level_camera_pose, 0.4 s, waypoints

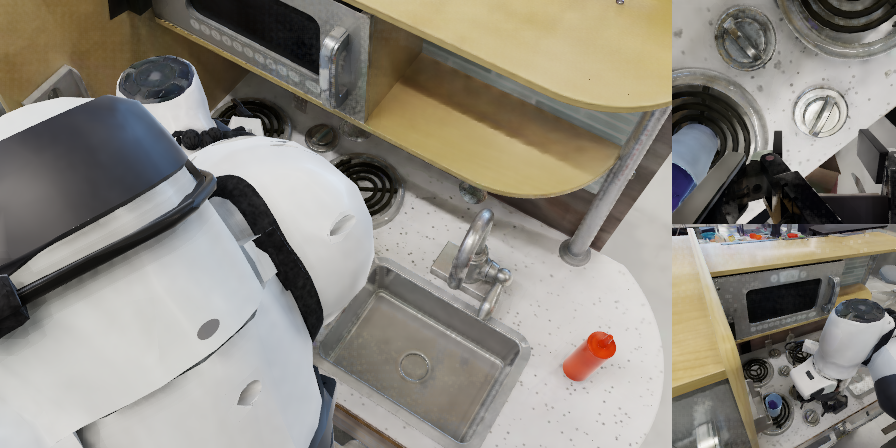R -179 845 462, -3 100 2, 20 3 -98, 58. Camera 911, 0 86 51, 100 0 0
R455711365497600502520503402058

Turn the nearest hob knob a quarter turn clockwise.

R455722364500600500519500402058
